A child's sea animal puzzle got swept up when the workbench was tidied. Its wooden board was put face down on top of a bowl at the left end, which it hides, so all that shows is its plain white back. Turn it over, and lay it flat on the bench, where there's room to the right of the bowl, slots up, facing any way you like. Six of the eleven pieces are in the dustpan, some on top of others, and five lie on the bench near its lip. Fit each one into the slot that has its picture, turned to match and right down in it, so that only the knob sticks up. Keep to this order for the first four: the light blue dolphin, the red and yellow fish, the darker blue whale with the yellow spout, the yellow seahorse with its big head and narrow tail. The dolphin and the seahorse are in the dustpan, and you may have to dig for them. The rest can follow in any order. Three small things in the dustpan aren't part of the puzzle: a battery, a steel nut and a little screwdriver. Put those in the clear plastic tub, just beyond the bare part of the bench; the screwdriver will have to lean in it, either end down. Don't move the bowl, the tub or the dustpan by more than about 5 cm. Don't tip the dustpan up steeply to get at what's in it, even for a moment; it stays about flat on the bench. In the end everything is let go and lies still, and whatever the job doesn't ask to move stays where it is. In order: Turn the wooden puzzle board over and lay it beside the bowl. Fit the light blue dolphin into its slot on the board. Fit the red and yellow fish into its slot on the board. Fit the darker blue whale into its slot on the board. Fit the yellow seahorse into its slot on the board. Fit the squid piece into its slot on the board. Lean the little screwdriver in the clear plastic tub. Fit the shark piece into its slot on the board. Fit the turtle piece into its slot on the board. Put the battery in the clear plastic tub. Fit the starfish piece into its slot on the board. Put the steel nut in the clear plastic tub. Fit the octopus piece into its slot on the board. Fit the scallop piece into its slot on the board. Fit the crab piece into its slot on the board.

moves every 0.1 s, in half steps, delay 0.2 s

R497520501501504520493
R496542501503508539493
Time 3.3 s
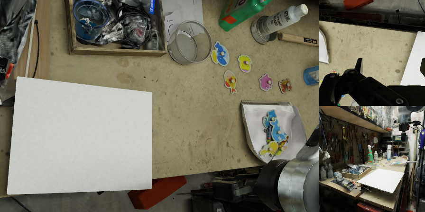C560 R602615241521598502404521484088e561530125

R495558502505510555488
R497566508507510562494
R494568511508508565488
R491566514508508565493
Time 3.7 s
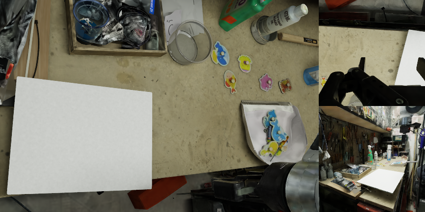C560 R601622240499600503400500490075e564530127

R491564518508510565488
R494560521509510563494
R496558522509510563489
R499556521506508564494
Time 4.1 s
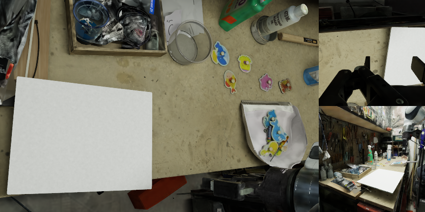C560 R600633240466594508406466496061e569529135

R501554520506508564488
R505556521507508562493
R508560524506506560488
R510564525506506560494
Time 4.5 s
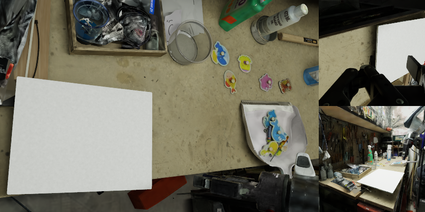C560 R597642240436575515424435500048e573530152

R511568523505506557490
R511574521505506555495
R499574519506504547492
R487570519505502540500
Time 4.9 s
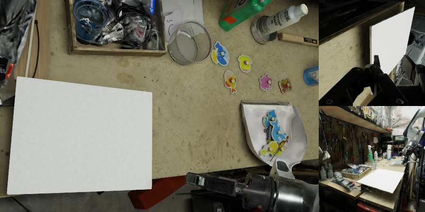C560 R596650241417552521447415502037e576537176

R470562517505500532500
R459554519506498525500
R472530518505498517500
R487510517505500510500
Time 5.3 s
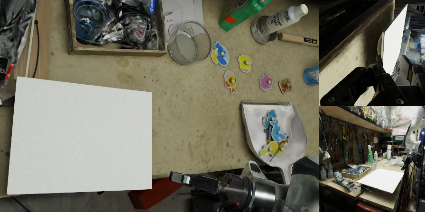C560 R591662241410537523463407503034e580548192

R503492516506500507500
R510484514507502505500
R510484514507502505500
R509486512507502505500
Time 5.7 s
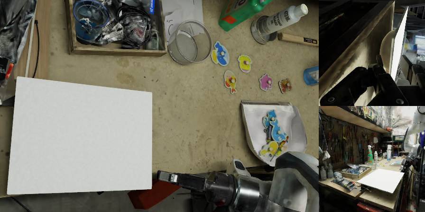C560 R588665241408534521466406503034e581551196

R507490511505502504500
R504494506
R501500504
R497502501
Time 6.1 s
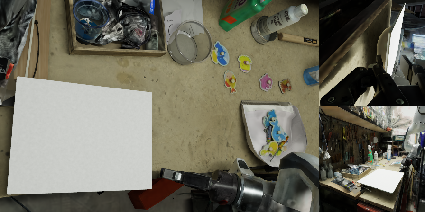C560 R590663243408532523467405501034e582551195

R497504501
hold
hold
hold
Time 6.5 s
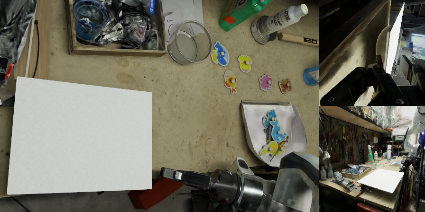C560 R589663243408531523468405501034e582551195

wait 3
R487502500
R475506499
R462508499499500502500
R452512497
R448514496499500502500
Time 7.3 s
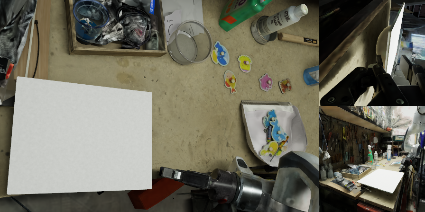C560 R588663243408531523468405500034e582552196

R447516493
R449518494500502500500
R451518495
R462514494
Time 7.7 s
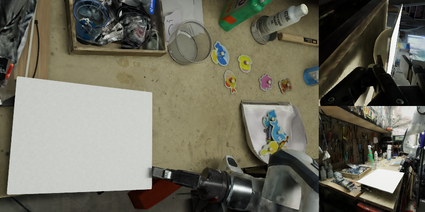C560 R582665244406528522472404500034e581552196

R474504495499502502500
R482496496499502508500
R487486495499502515492
R491480495499502521492
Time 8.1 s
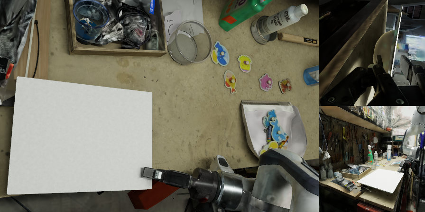C560 R578666244406526522473404500034e580552197

R498478495499502525484
R501478498499502527490
R502484501499502521476
R502490501499500515484
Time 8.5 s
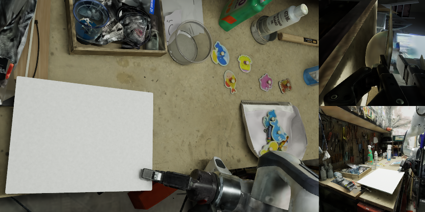C560 R576662243404515523485401500015e582554198

R499494502497500508486
R499494502499498504492
R499492504499500504492
R499492502499500504492
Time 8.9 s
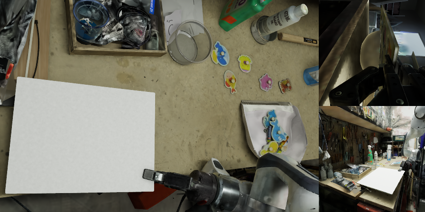C560 R577662243403510523490401500008e584557200

R497492501
R497492501
R499494502
R500494500
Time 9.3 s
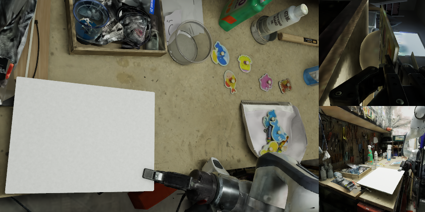C560 R577661243403509523491400500008e585557200

R500496500
hold
hold
hold
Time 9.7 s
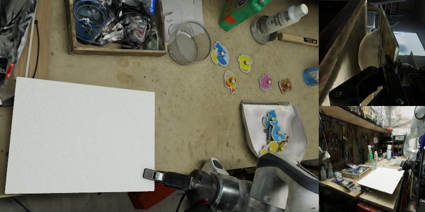C560 R577661243403508523492400500008e585557200

R501452503500500487492
R503406503500500477492
R511364504500498464492
R511338500499496455492
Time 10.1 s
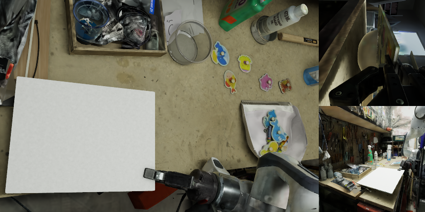C560 R578658244403510524490400501008e583553195

R518332496500496447492
R524340494502498443492
R534356495504498442492
R542372496504498442492
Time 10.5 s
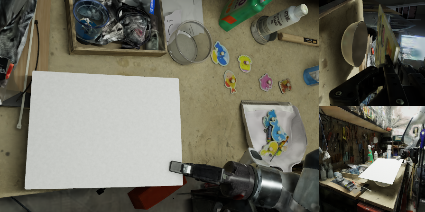C560 R584635247407532520467405501008e577538177

R543388499504496442492
R545400506504496442492
R540412513505496440492
R537422516505494440492
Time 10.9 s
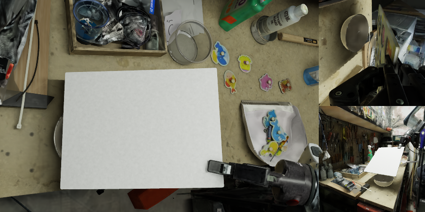C560 R592613248421559519440420499008e572530152

R532434516505494440492
R532442516505494440492
R529454515505494440492
R524460515508494439492
